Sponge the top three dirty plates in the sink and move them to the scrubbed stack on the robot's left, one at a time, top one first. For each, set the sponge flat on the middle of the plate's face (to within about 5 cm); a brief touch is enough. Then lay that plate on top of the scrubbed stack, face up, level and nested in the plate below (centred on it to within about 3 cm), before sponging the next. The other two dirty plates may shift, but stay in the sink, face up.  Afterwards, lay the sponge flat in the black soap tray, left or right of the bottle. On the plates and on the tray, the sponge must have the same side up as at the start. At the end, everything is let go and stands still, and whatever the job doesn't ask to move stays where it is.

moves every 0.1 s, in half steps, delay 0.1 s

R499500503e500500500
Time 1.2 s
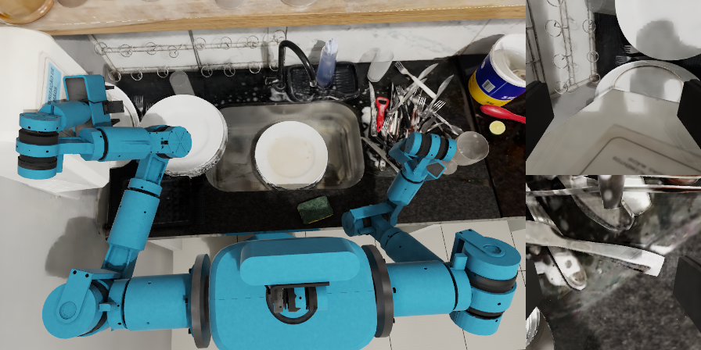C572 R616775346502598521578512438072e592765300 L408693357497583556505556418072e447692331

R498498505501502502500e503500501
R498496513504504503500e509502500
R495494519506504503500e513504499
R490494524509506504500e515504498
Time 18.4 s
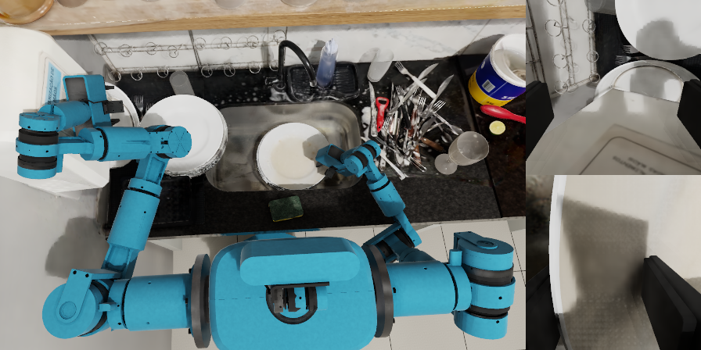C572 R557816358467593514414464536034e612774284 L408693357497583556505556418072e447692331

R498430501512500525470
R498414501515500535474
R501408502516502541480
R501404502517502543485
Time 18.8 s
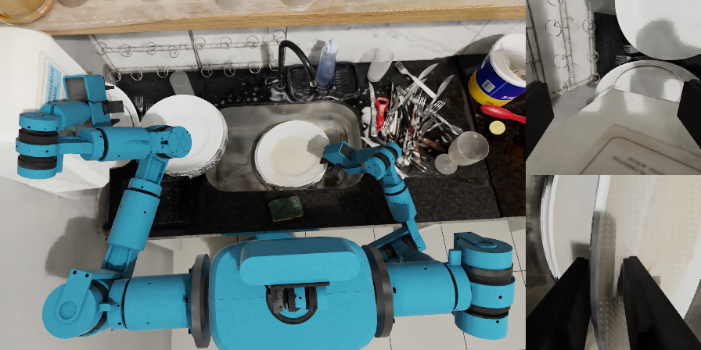C572 R557800358448583521424444532014e616775281 L408693357497583556505556418072e447692331

R499410503518500540488
R496420502516500537491
R493424504517502539492
R487428505517502543495
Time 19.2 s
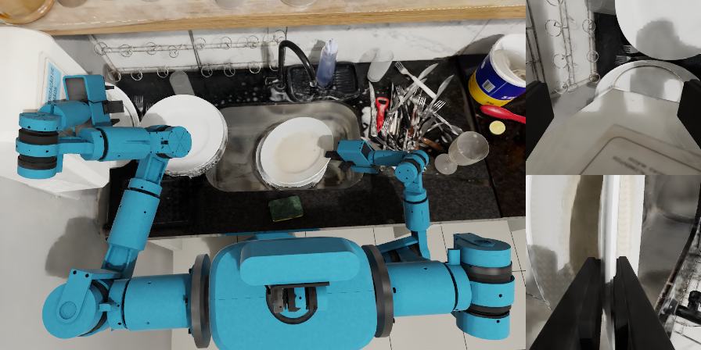C572 R556782358426561530444420523005e619777273 L408693357497583556505556418072e447692331

R485436506516500541495
R483444507514500538495
R487462505510500526495
R490478503506500515495
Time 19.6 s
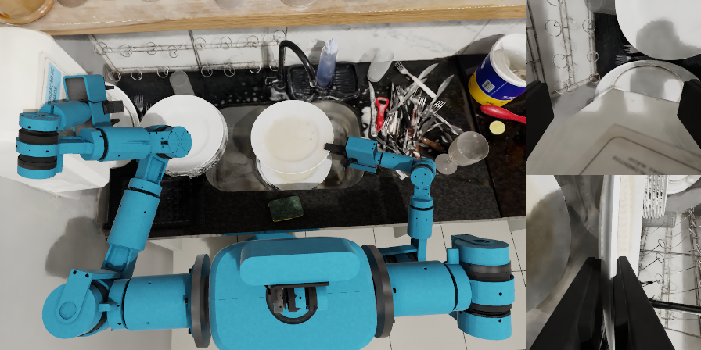C572 R553768360412532536471405513005e616779267 L408693357497583556505556418072e447692331

R495490503503500505495
hold
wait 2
R479480500
R458464503
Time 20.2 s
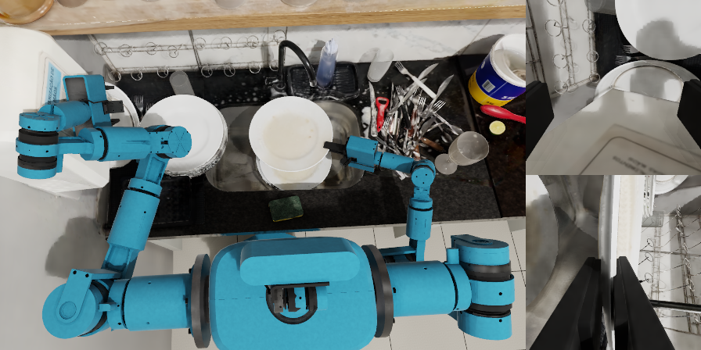C572 R552767360412529536473404512005e614779267 L408693357497583556505556418072e447692331

R423442506
R399426508
R380434507501496502495e452482549
R371452507501492502495e461480549
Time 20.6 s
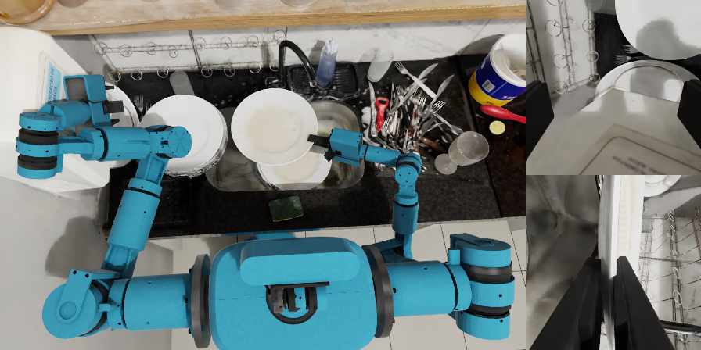C572 R535755362412529536473404512005e604777274 L408693357497583556505556418072e447692331

R369478506502490499495
R365488508502488499495
R363494509500488500495e461474545
R363494509501488502495e471472550
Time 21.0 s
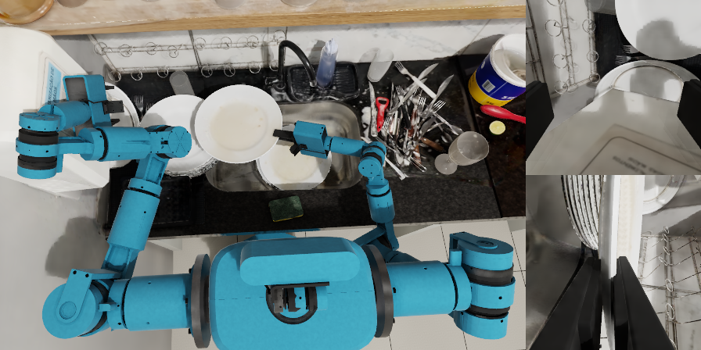C572 R507751364409529530473404510005e592773282 L408693357497583556505556418072e447692331

R365500508500488500495
R364498506500488500495
R367496507500488500495e456456556
R370496508500490500495e464450563
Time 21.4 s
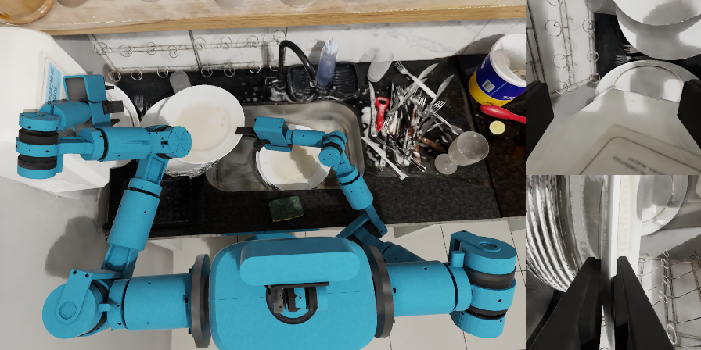C572 R478751366407529522472404508005e583766292 L408693357497583556505556418072e447692331

R406514508500492491495
R436530504498494485495
R463530502499498487495
R479526500499500489495e514480533
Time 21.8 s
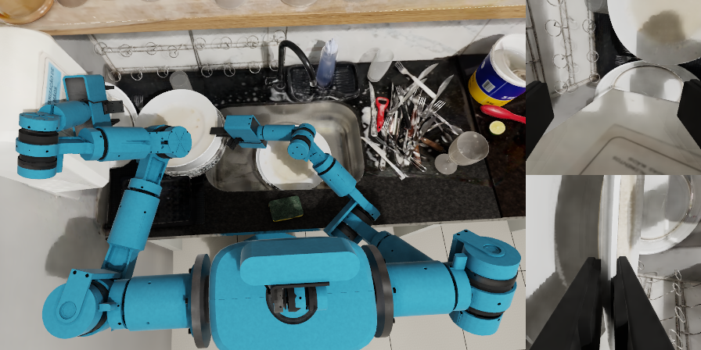C572 R460755367408536517465407507005e576757301 L408693357497583556505556418072e447692331

R494514501499500494496e521488530
R503506505
hold
hold
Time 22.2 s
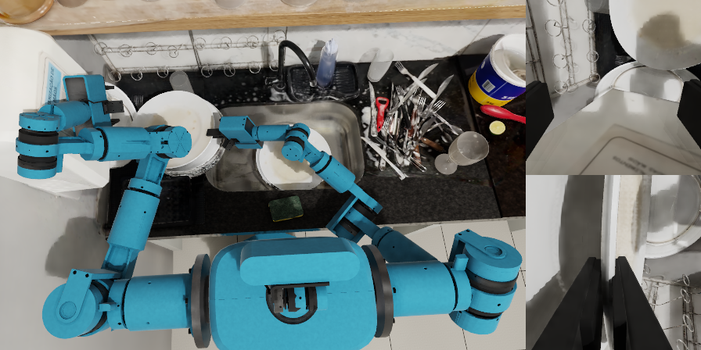C572 R458757366409538516462408507004e578755305 L408693357497583556505556418072e447692331

hold
R502500499498500496514
R504498498499500494513
R515502498499500489507e529486532
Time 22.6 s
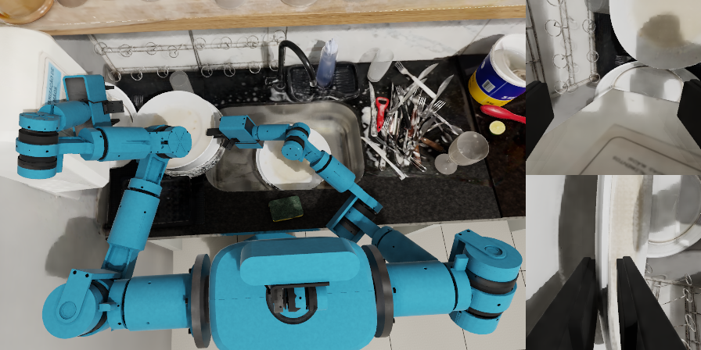C572 R458757367410540516461408508013e578754306 L408693357497583556505556418072e447692331

R525508495497500486500e541482541
R542508497499500482500
R551502493498500480500
R545498494498500483500e539478538
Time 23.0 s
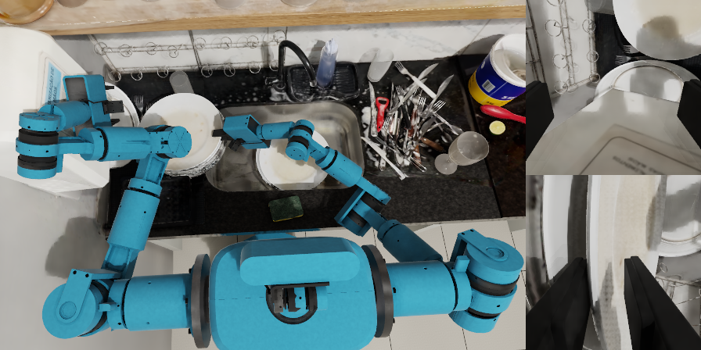C572 R465759365415550515451413510017e584752312 L408693357497583556505556418072e447692331

R534496495497500486500e539474542
R523500501500500491500
R505498502
hold
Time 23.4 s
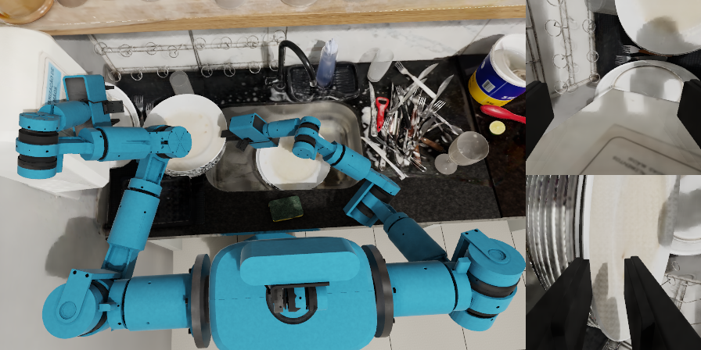C572 R470758365419557514444418511017e590748318 L408693357497583556505556418072e447692331

hold
hold
R528496493500500500540
R553492489502500499540
R583500468517480493540
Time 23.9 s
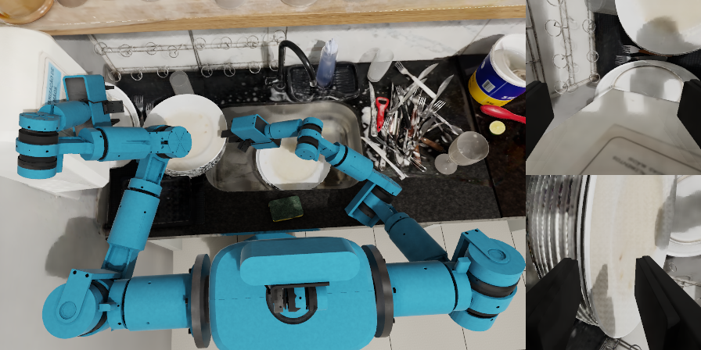C572 R473757363419556514445417510037e593749318 L408693357497583556505556418072e447692331

R602504444531460490527e611502514
R597514435543442487511e612488521
R584520429555428483500
R578520430558428484500
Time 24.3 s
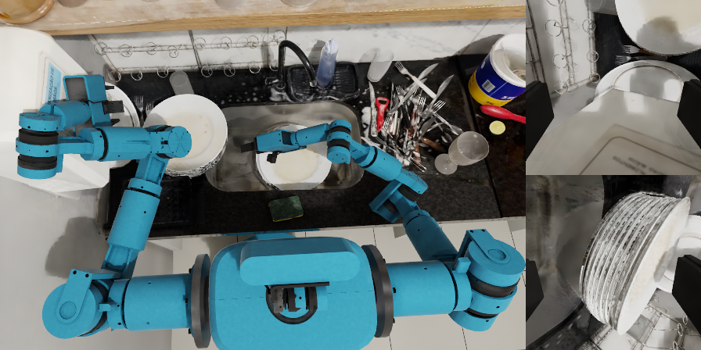C572 R492758350420560501443425467071e612749321 L408693357497583556505556418072e447692331

R575520429558426484500
R575520429557426482500
R574518432558426482500e530478513
R575518429559426483500e521488505
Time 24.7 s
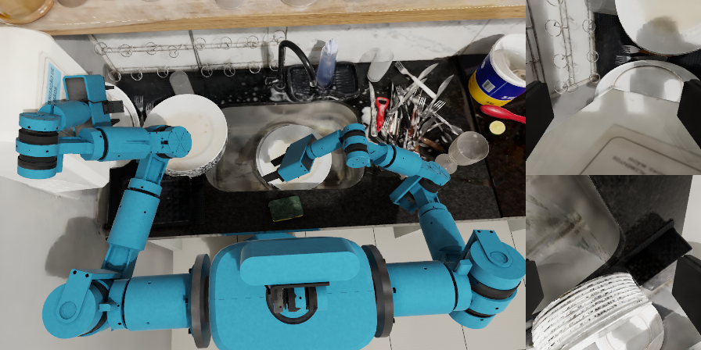C572 R508763334432572487472458414071e624742325 L408693357497583556505556418072e447692331

R575516424556426485500
R571538429543442487500
R561556432534458491500e525538463
R539556451517478493500e515552453
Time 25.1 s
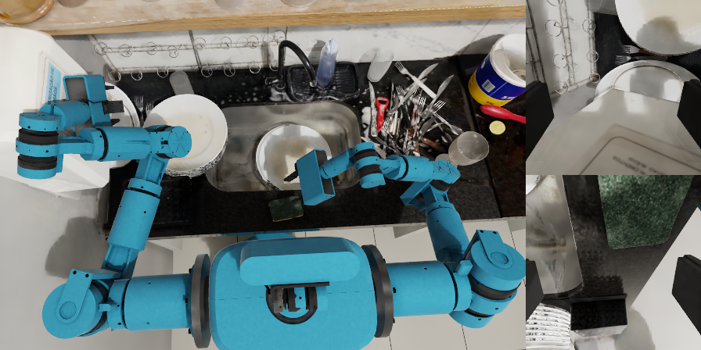C572 R524769319446583487516496401071e630741325 L408693357497583556505556418072e447692331

R517546468
R508526486
R504508495
hold
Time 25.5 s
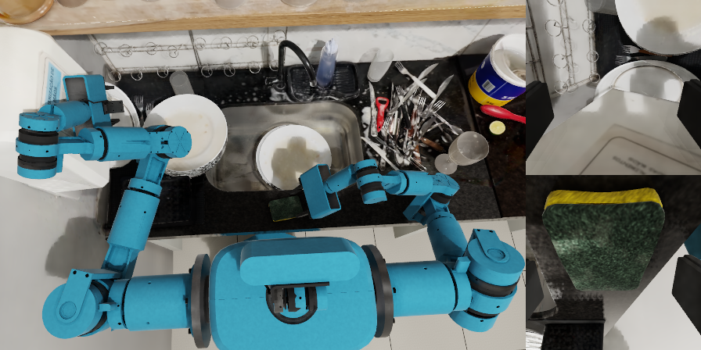C572 R528777312449585487522499403071e632748318 L408693357497583556505556418072e447692331

hold
R496506500
R490512499500504500500
R488514500
R487516498500502500500e484526479
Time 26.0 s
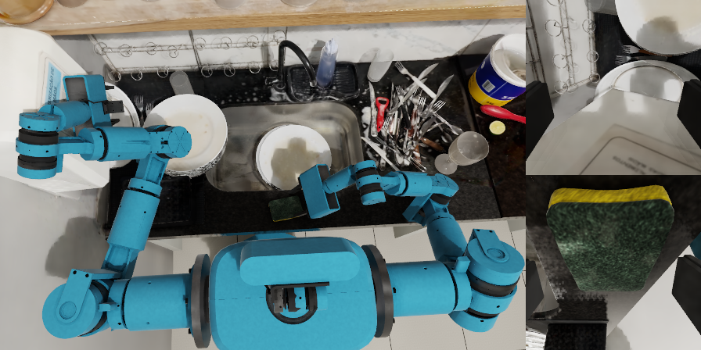C572 R527778313448585489521500402071e631749317 L408693357497583556505556418072e447692331

R490514499500504500500e480528477
R490514494
R492516498
R495518498
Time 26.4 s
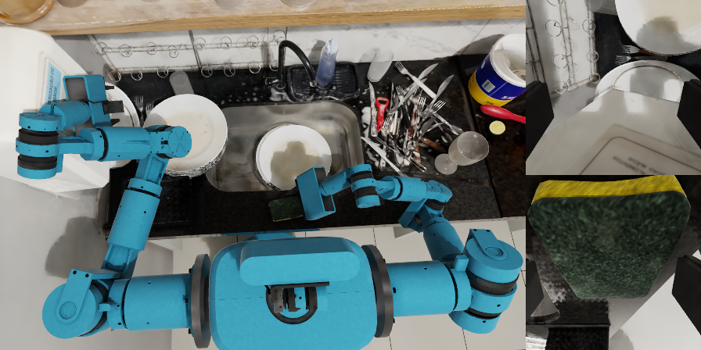C572 R524781313448585490519500402071e629753313 L408693357497583556505556418072e447692331

R497514499
R497514499e488522479
R495518498e486524474
R491518496
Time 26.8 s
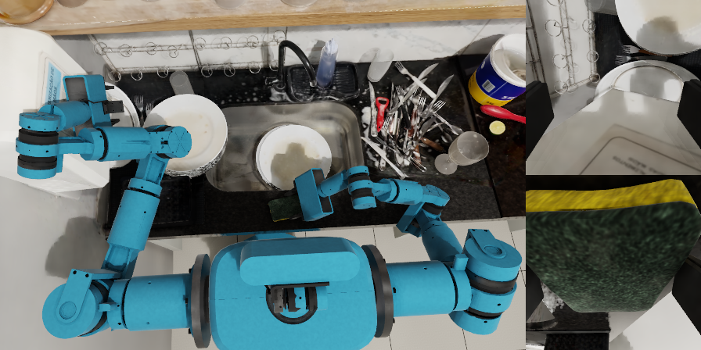C572 R523785312448585490519500402071e628756311 L408693357497583556505556418072e447692331

R497510499
hold
hold
hold
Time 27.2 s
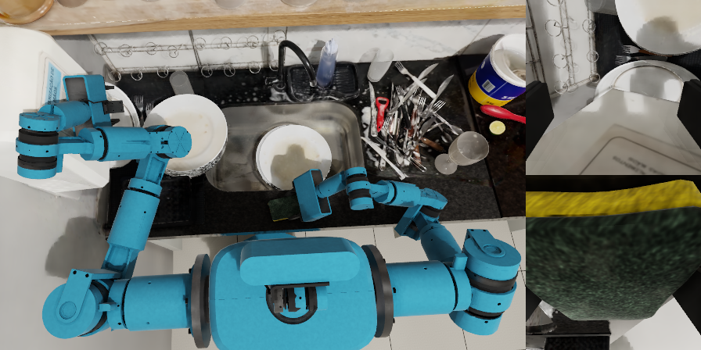C572 R523786312448585490519500402071e627758309 L408693357497583556505556418072e447692331

R500500500500500500495
R500498500500500500495
R501476511500500500494
R503456521500500500494
R508454555500504500494e487482526
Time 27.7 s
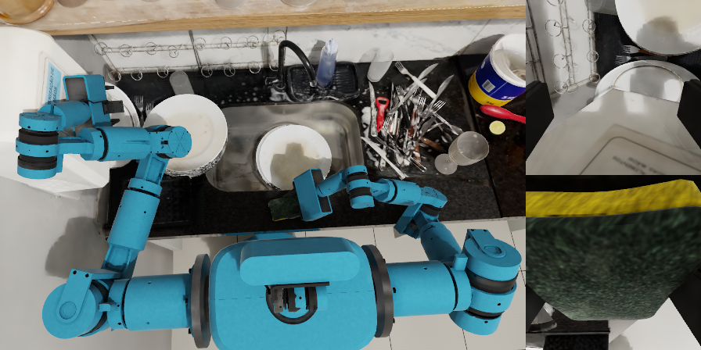C572 R523783313448585489520499402065e627756311 L408693357497583556505556418072e447692331

R511462583500506500494e491480525
R514482609501510502494
R518500625503514501494
R522520627500514500495
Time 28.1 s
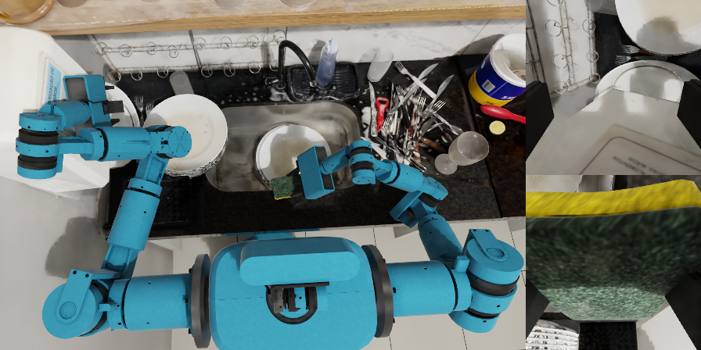C572 R525778332447585492514500401061e626752316 L408693357497583556505556418072e447692331

R522532623500512500507
R520562606499512498500
R514586588499508498500
R513606566500506500500
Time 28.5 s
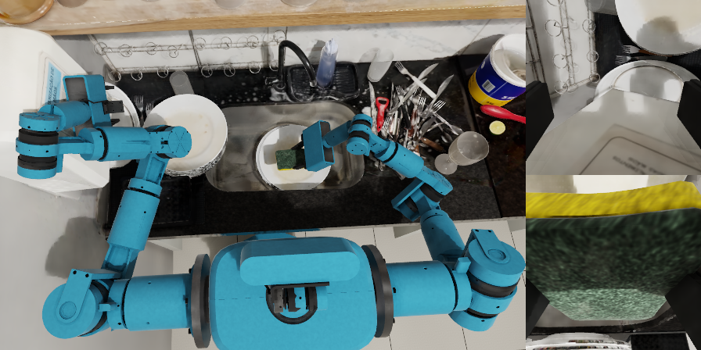C572 R529788357447585497506500400061e627749319 L408693357497583556505556418072e447692331

R509616550e480528477
R509614536497504499500
R505604529
R502572517
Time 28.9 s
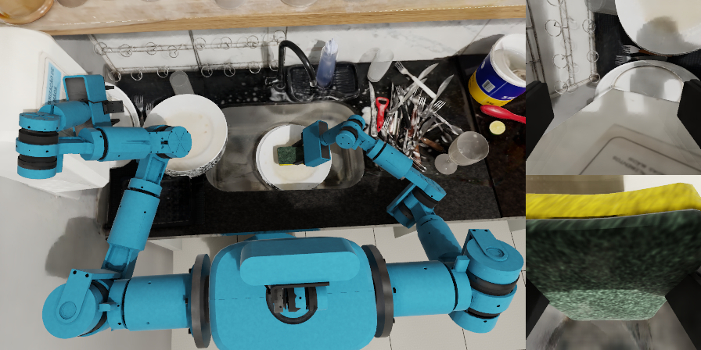C572 R531811368447585499503500400061e624753315 L408693357497583556505556418072e447692331

R499542503
R499518498
R500506500
hold
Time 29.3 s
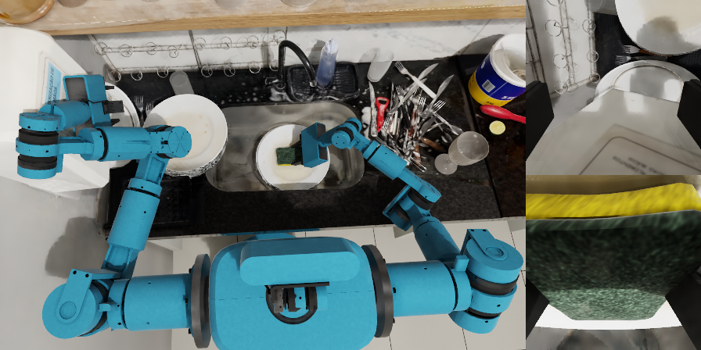C572 R531818370446584499502500400061e621754314 L408693357497583556505556418072e447692331

hold
hold
R498478492
R494456485
R487422477
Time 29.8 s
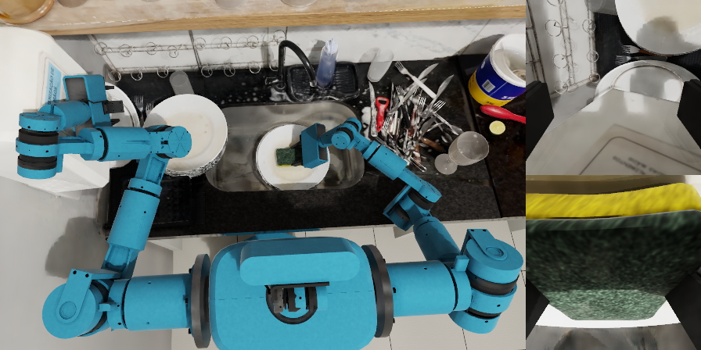C572 R530816368446584498502499400061e622754315 L408693357497583556505556418072e447692331

R485398469
R482386467
R480384463
R470396446503502501500
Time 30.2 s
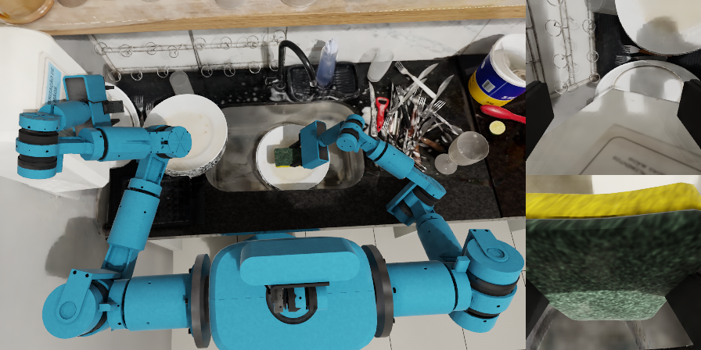C572 R527796361447585498503499400061e624751317 L408693357497583556505556418072e447692331

R463410429503504501500
R454440409501504502500
R447464397500506500500
R444484390500506500500
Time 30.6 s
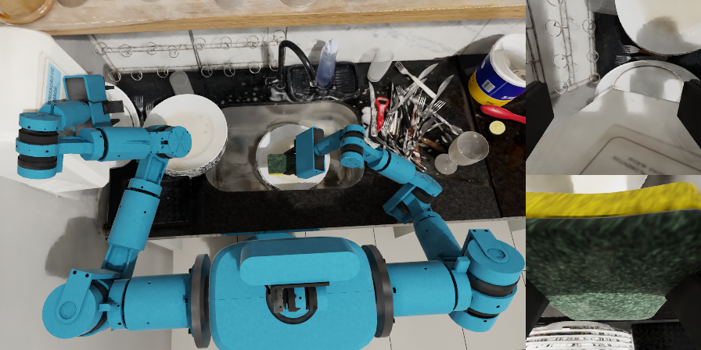C572 R519779342447585501497500400061e618753316 L408693357497583556505556418072e447692331

R444490390501506502500e435542456
R445496389500506500500e430544447
R443498388498506501500
R456522412
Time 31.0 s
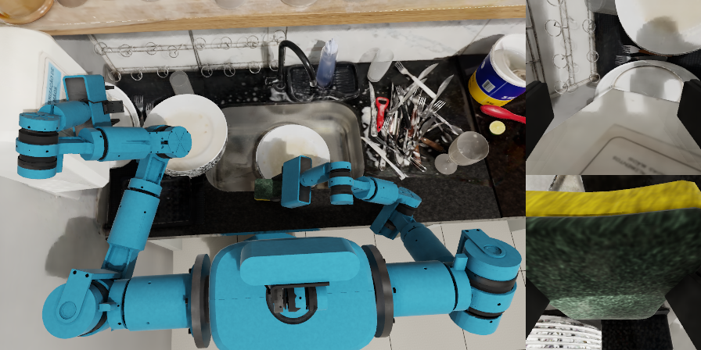C572 R509778322447585504492500400061e608759309 L408693357497583556505556418072e447692331

R468544438
R486546467
R497536486
R502520499
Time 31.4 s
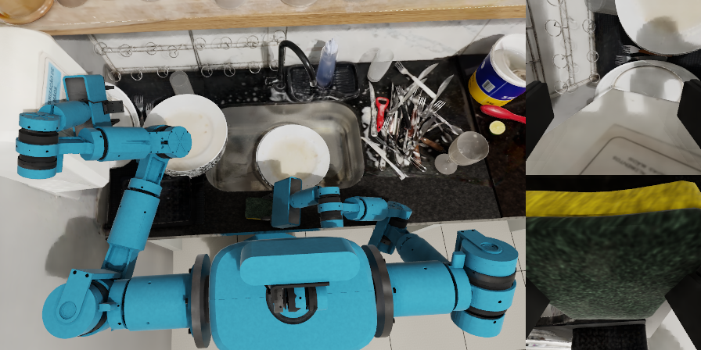C572 R503785311447585504491499400061e603765301 L408693357497583556505556418072e447692331

R502506499e498508488
Re494506489
hold
hold
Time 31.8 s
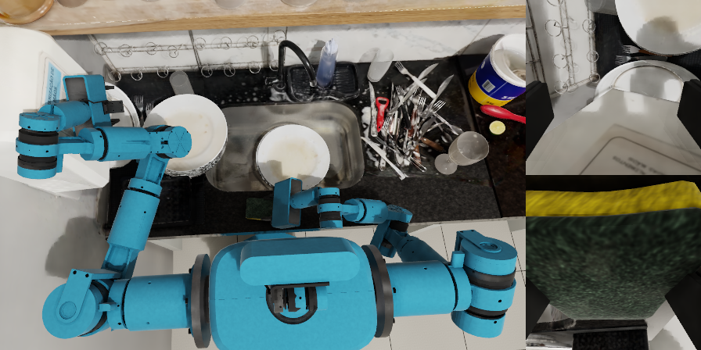C572 R503786311447585504491499400061e604766299 L408693357497583556505556418072e447692331

hold
R500500500500502500514
R500498500500500500511
R506476499500500500505
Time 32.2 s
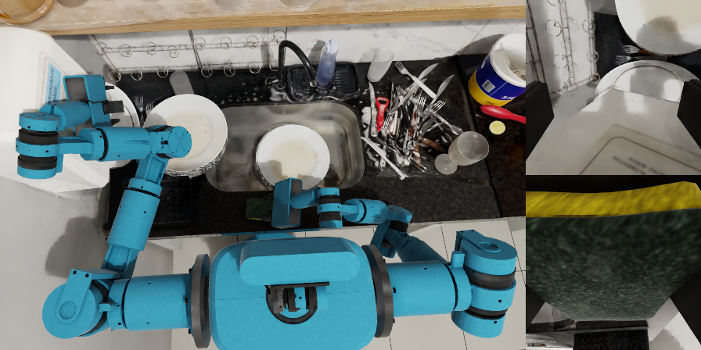C572 R503786311447585504491500400069e603766299 L408693357497583556505556418072e447692331

R512454500
R513446511502502504500
R514446525503504505500
R513468566503514510500
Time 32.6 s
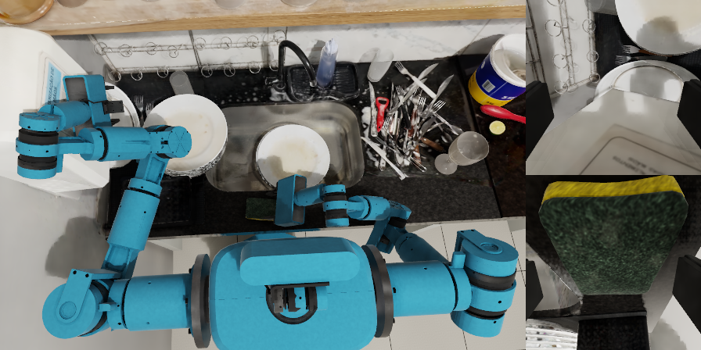C572 R506778312446584505490500400072e603764302 L408693357497583556505556418072e447692331

R510488602504522516500
R516500624505526518500e537514484
R516502633505528518500e528516480
R513506632503530519500
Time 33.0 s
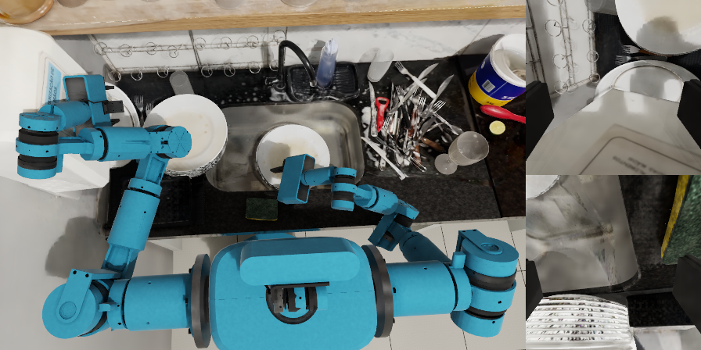C572 R507774334438577517475501403072e608764302 L408693357497583556505556418072e447692331

R513510632505528518500
R516538624503520514500
R515562615503516510500
R514584595500510504500
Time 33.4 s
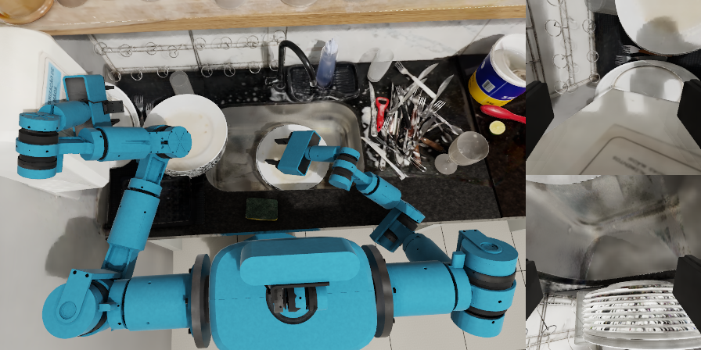C572 R509779362433568531458500409072e613765300 L408693357497583556505556418072e447692331

R510596577
R509574554
R506548536
R502522517
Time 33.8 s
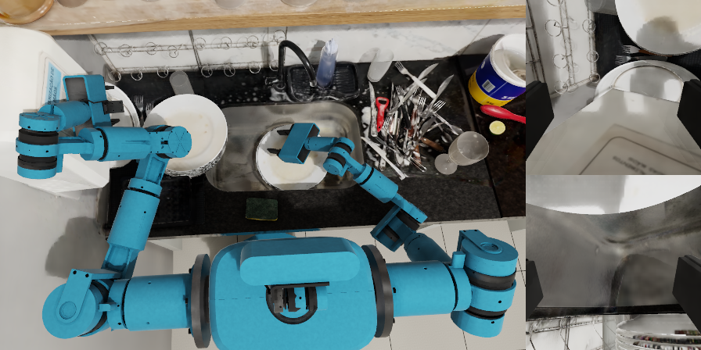C572 R511796376433567533455499411072e614765301 L408693357497583556505556418072e447692331

R502506504
hold
hold
R483516507
R469530515
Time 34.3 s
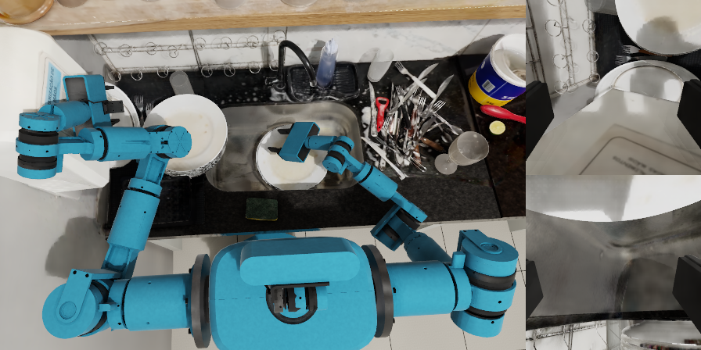C572 R511799378434567533455499411072e613765301 L408693357497583556505556418072e447692331

R447550525
R431566536
R431566531
R439560527
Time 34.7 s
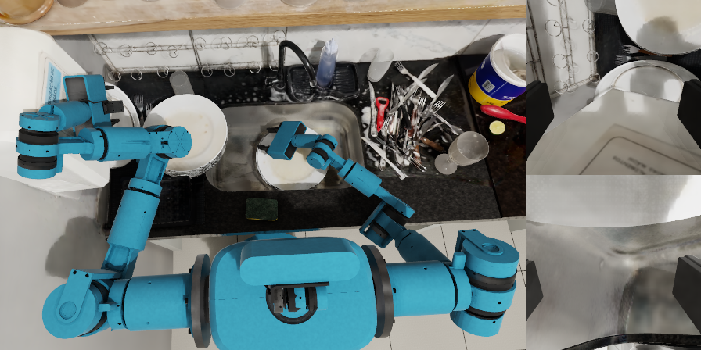C572 R500810385434567533455499411072e603763304 L408693357497583556505556418072e447692331

R458542519
R473526513
R499514498
R523504487e537508500
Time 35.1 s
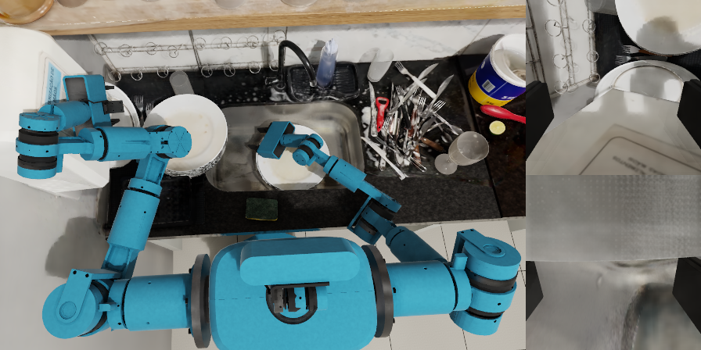C572 R492817388433566533455500411072e595760306 L408693357497583556505556418072e447692331

R532502484e551512497
R536504482
R532502483
R529502486
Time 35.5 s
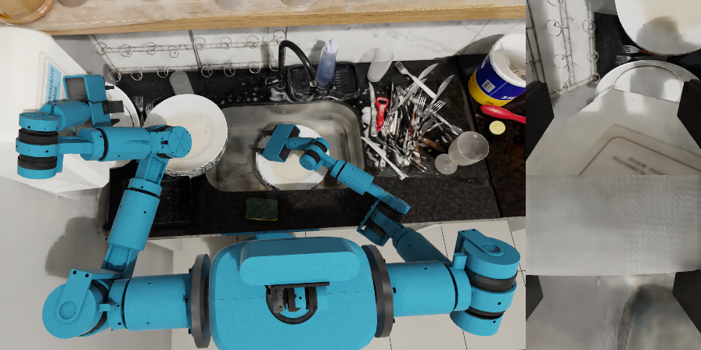C572 R498817385433566533455500410072e601761305 L408693357497583556505556418072e447692331

R520478491
R509450495498502501500
R527446487486520499500
R553454475473536497500
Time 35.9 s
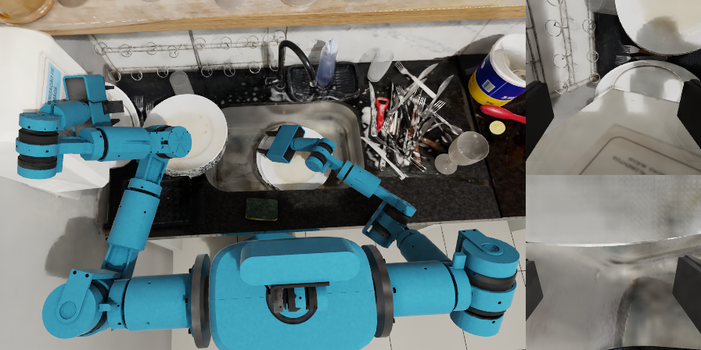C572 R502811382435568533452497412072e606763303 L408693357497583556505556418072e447692331

R581466460458556494500
R600474449445572491500
R603476446442576493500
R601476447442576493500e487498505
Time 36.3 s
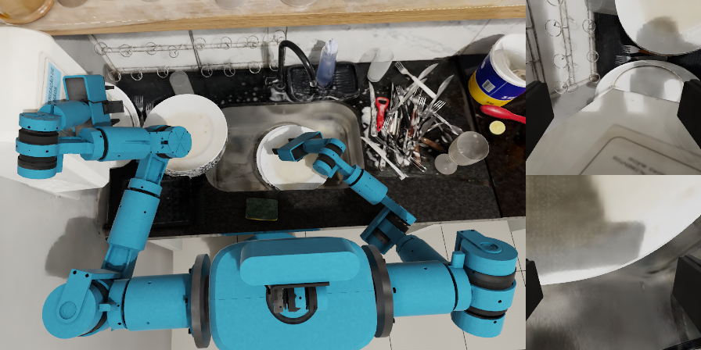C572 R522805374455584532418475449072e606766299 L408693357497583556505556418072e447692331

R604482445445576496500e499500503
R611488445450576496500
R610510444463568502500
R604528445474560507500
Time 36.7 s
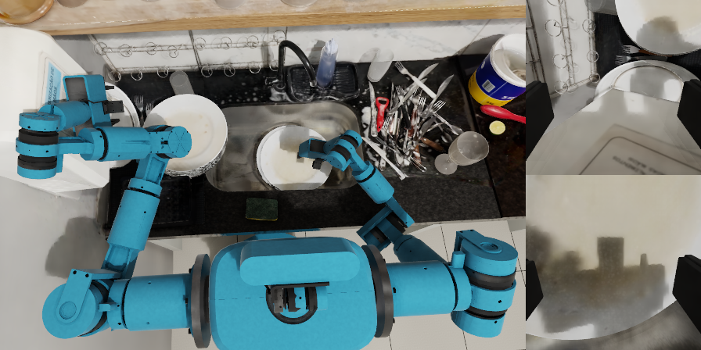C572 R547803360472595515407469519072e606768295 L408693357497583556505556418072e447692331

R581532456482542505500
R551522472490526503500
R525510488496512502500
R507504496e514502497
